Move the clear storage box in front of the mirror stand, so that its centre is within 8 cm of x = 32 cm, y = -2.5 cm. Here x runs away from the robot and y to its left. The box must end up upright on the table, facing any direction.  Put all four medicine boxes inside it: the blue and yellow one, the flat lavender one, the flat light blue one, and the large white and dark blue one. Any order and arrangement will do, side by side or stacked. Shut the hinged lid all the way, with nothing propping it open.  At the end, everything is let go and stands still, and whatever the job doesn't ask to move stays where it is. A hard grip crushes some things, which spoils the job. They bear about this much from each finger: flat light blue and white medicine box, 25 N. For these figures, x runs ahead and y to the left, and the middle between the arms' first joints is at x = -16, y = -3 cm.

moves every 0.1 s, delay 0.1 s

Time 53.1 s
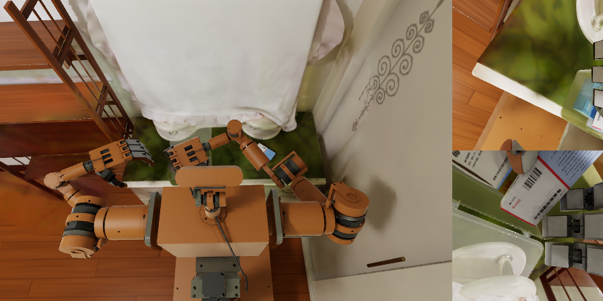C561 R441796394500586550588524459049e549755352 L376782368491597479524523594115e362783307

R501499500500500500513
R502499500500500500512
R502497500500500500510
R501496500500500500511
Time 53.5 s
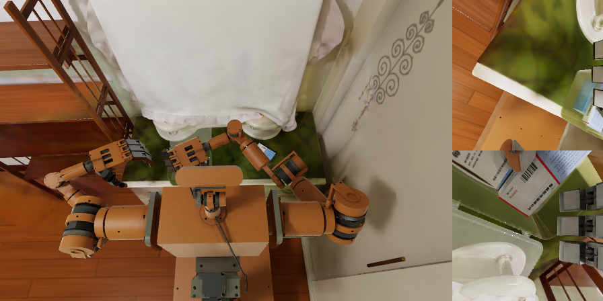C561 R441796394500586550588524459068e549755352 L376782368491597479524523594115e362783307

R501488500
R501481500
R504477502500503503500
R508474503500507506500e523517495
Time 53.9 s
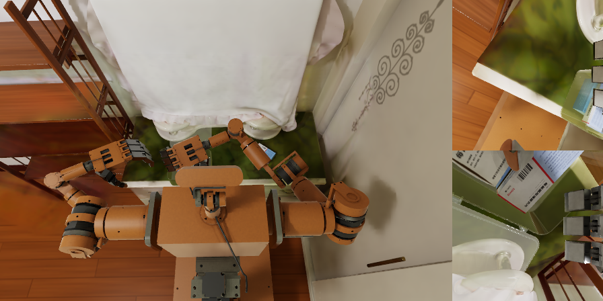C561 R442789393499587550587525458070e553759350 L376782368491597479524523594115e362783307

R518482507499515510500e536535480
R527491510498521514500
R532497511497523513500
R534498511497524512500
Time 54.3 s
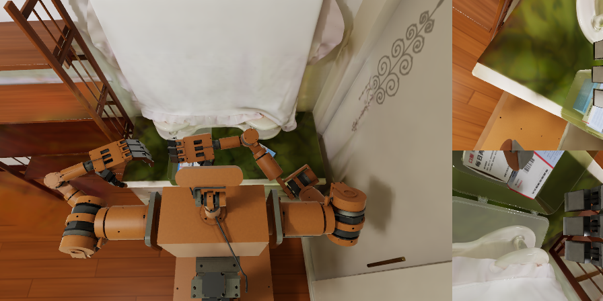C561 R452784398498588548567537436070e565772338 L376782368491597479524523594115e362783307

R536500511497525510505
R537500511496526509505
R539502510496526509500
R541505509496525509500
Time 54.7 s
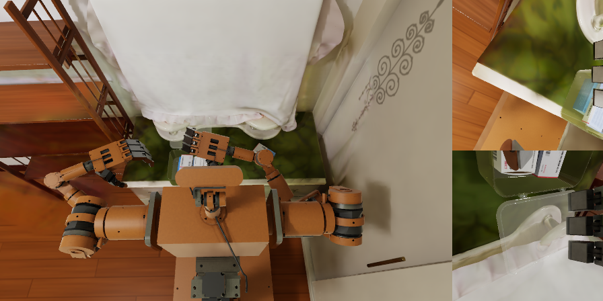C561 R467783403502590543532540414074e572782314 L376782368491597479524523594115e362783307

R543508507495525508505
R545509505494526507505
R547511503494526506500
R549512502494526505500
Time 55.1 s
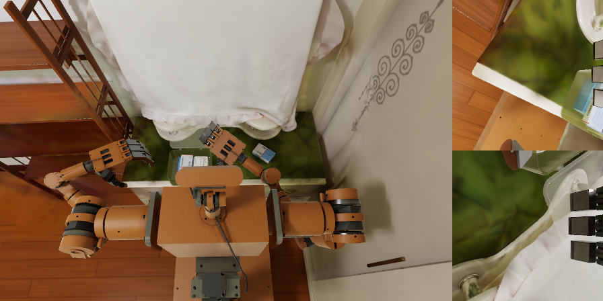C561 R486787406508593535493535407078e572784291 L376782368491597479524523594115e362783307

R551513501493526505505
R552513500493526505505e498492464
R554513498493526505500e507495473
R557514498494526504500
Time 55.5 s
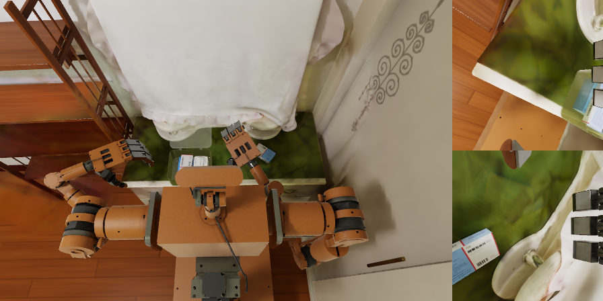C561 R509792407512597520455523414081e569781275 L376782368491597479524523594115e362783307

R554513499495525503500
R550513499494524505500e505499494
R545513500494523505500e504501501
R539514502495522506500
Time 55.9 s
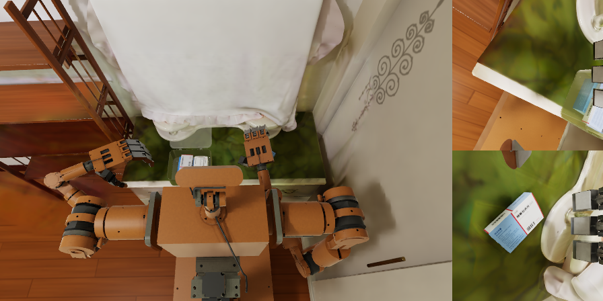C561 R531798407512599507425514435082e569780270 L376782368491597479524523594115e362783307

R532512504496519504500
R526511505496516503500
R520510507496514503500
R516511507496514503500
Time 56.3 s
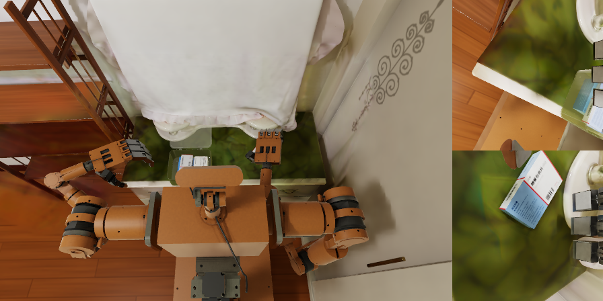C561 R542804409508600498411506455082e564780273 L376782368491597479524523594115e362783307

R509506504498508503500e496502511
R503500502e506503505
hold
hold
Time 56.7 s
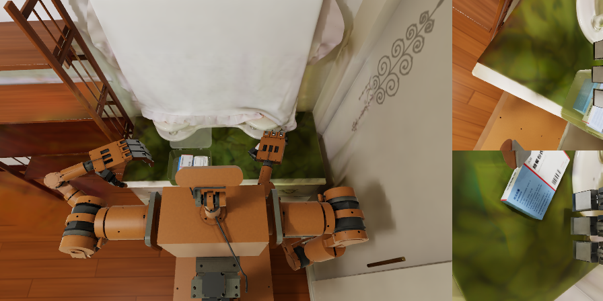C561 R545806410506600495408503462082e562780276 L376782368491597479524523594115e362783307

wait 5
R500505497
R500509494501501499500
R501513497
R501516499
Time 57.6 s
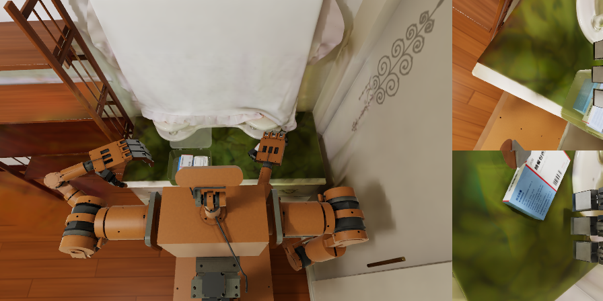C561 R545809409506600496407504462082e564781276 L376782368491597479524523594115e362783307

R501512501500500500494e514505507
R501509501500500500494e513505508
R502505502500500500486
R502502502500500500484
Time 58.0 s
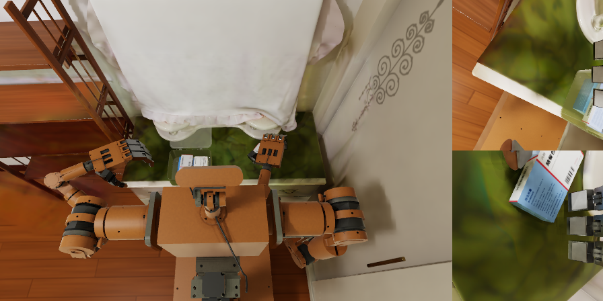C561 R545813409506600496407504462057e568782278 L376782368491597479524523594115e362783307

R501502501500500500488
R502502502500500500486
hold
hold
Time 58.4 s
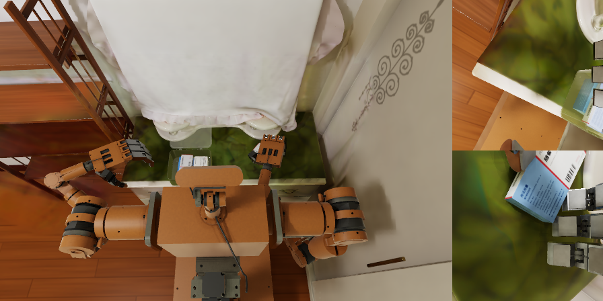C561 R545813410505600497407504462045e568782279 L376782368491597479524523594115e362783307

R500491499
R500481498
R499476496e497498495
R499471495e496498495
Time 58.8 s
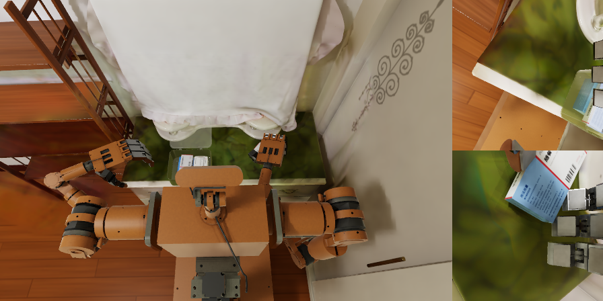C561 R546807409507600496408505462045e567782278 L376782368491597479524523594115e362783307

R499483497
R499497499
hold
hold
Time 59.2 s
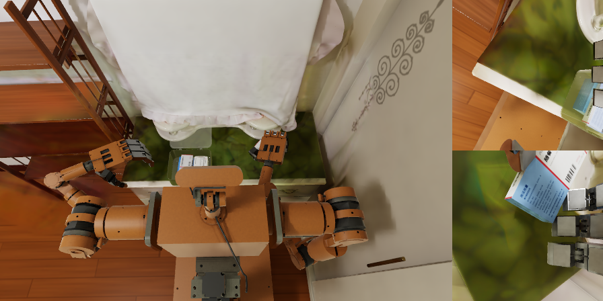C561 R545802408506600497408505462045e566781277 L376782368491597479524523594115e362783307

hold
R486495500500496500500
R473492500500492501500
R459488499501488503500
R451485498502486503500
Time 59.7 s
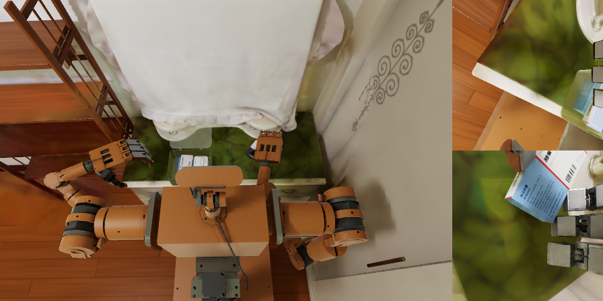C561 R536800408506600497412504453045e565781276 L376782368491597479524523594115e362783307

R446483496502484503500e502502504
R445483495502483503500e503503506
R444483494503482504500
R445483493503482503500
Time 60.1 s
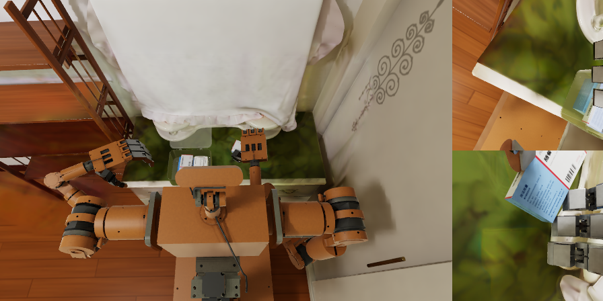C561 R512793406501600501426501432044e566782278 L376782368491597479524523594115e362783307

R446484491502481502500
R446485490502480503500
R445488487503478503500
R446491485503476501500
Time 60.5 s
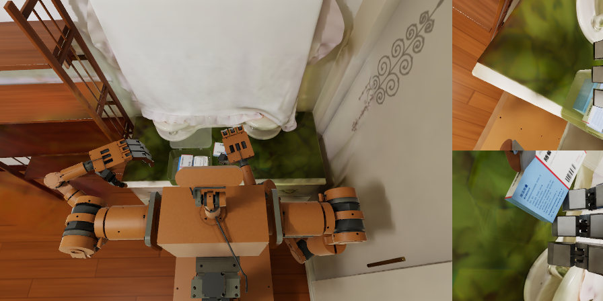C561 R489786401497600505450503413044e571784289 L376782368491597479524523594115e362783307

R449494484501475500500
R453497483500475499500
R458502482500476497500
R462505481499477496500
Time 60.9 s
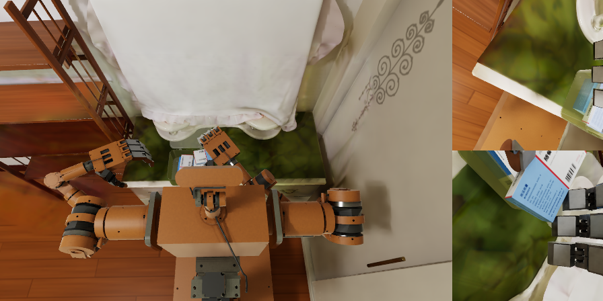C561 R467784392496600504485504401044e584783315 L376782368491597479524523594115e362783307

R470505484499481496500
R478505488499485497500
R488502493499492498500
R498500499
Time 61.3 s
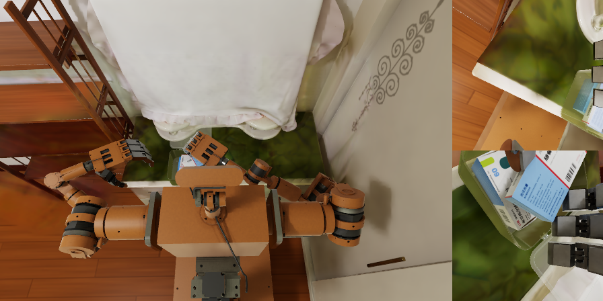C561 R457787387500600502508502400044e589777335 L376782368491597479524523594115e362783307

hold
hold
hold
R501507503499501501500
R503514505
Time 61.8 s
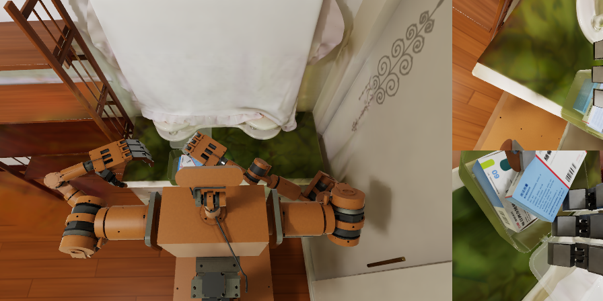C561 R457788387500600502507502400044e590777335 L376782368491597479524523594115e362783307

R502514502
R501511501
R500510500
R500510500
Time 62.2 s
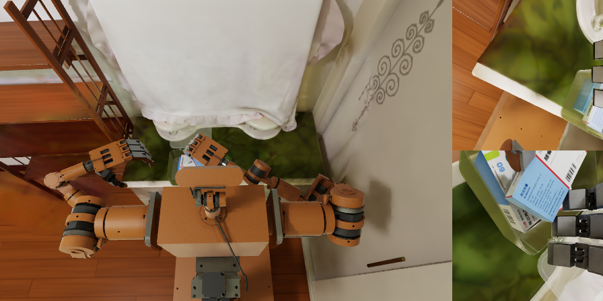C561 R459793388500600501506501400044e590778332 L376782368491597479524523594115e362783307

R500506500
hold
hold
hold
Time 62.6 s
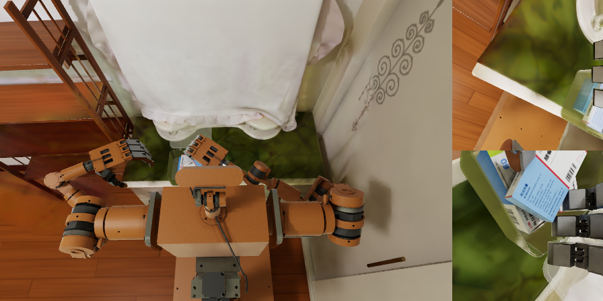C561 R459795388500600501506501400044e590779331 L376782368491597479524523594115e362783307

hold
R501499500499500500513
R501498499499500500513
R501499499500500500513
R501499499500500500512
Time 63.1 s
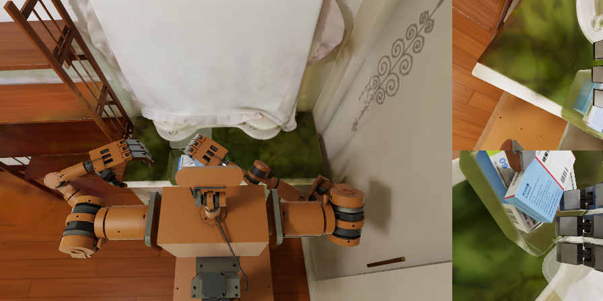C561 R459795388500600500506500400065e590779332 L376782368491597479524523594115e362783307

R500497499500500500510
R500495499500500500510
R501488499
R501480500
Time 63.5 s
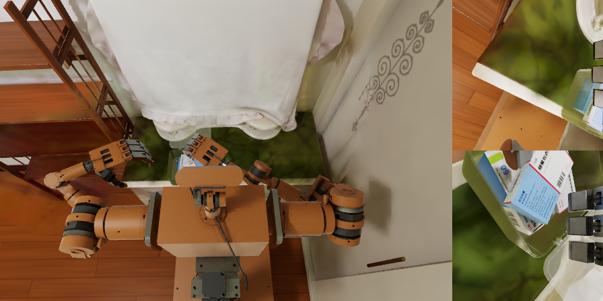C561 R459792388500600500506500400075e590778333 L376782368491597479524523594115e362783307

R509475506492504503500
R517471511485509507500e501500500
R526473518482513509508e501504491
R532476522479515510508
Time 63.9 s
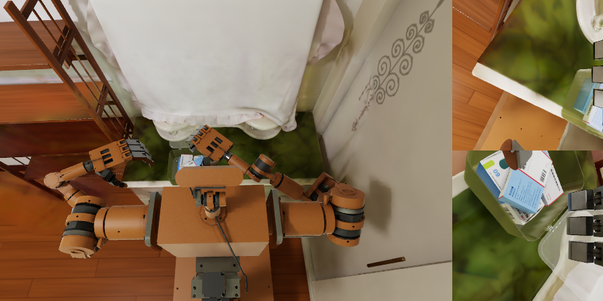C561 R465780392490598483495483402082e590777334 L376782368491597479524523594115e362783307

R532482524481517509507
R530487524482518509508
R525494522483519510507
R520498520485520511507
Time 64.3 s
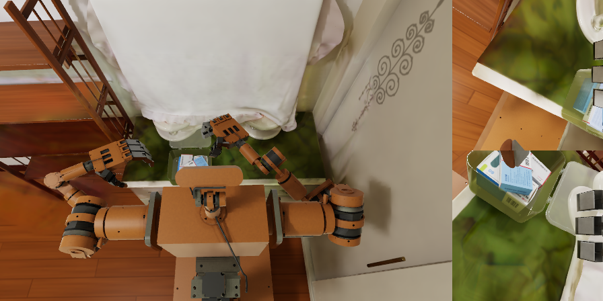C561 R478775403469587463474455415094e586780327 L376782368491597479524523594115e362783307

R517501521487522511506
R513505520488522511507
R508511518490522513500
R504517517491521514500
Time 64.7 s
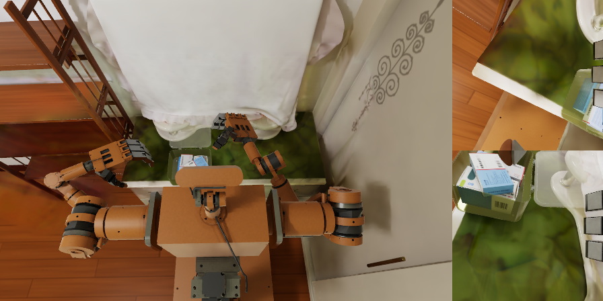C561 R484776412441572463460435436099e570782313 L376782368491597479524523594115e362783307

R497524516493520515500
R489528514494519516500
R485525509495517513500
R485519506497514509500e477492494
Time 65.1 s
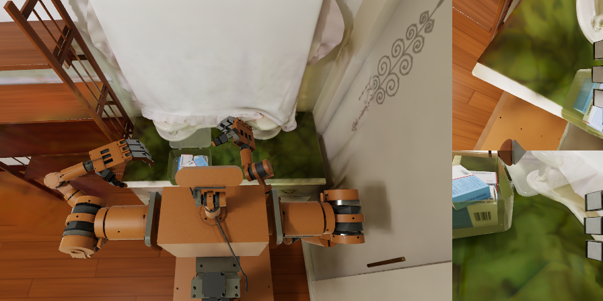C561 R480787418418552477461419455099e555780300 L376782368491597479524523594115e362783307

R491510503499507504500e497499505
R499502502
hold
hold
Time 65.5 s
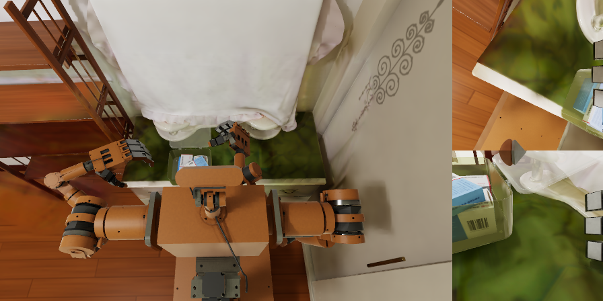C561 R477790419415549482462418458100e550778298 L376782368491597479524523594115e362783307

hold
R489498501500499501500
R479497501
R475496501e497498519
R473498499e500499522
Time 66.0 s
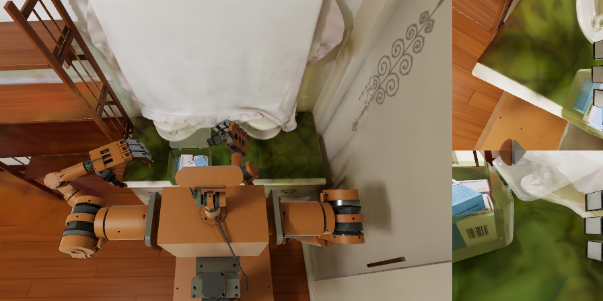C561 R470788419414548482463417458100e548778301 L376782368491597479524523594115e362783307

R484492498500498500500
R493486496501498500500
R499478491504495503500
R505472487506491505500e536514510
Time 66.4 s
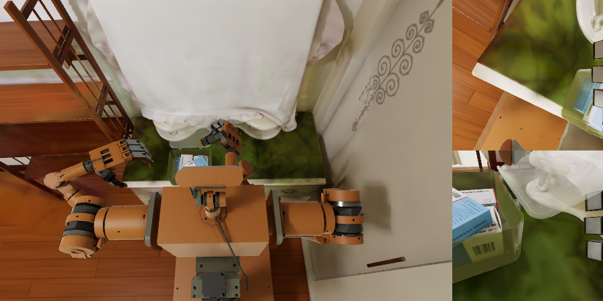C561 R466783417415548479465418455099e552779306 L376782368491597479524523594115e362783307

R508470483506489506500e545515513
R509470480506488505500
R508472475506488506500
R507474472506489507500
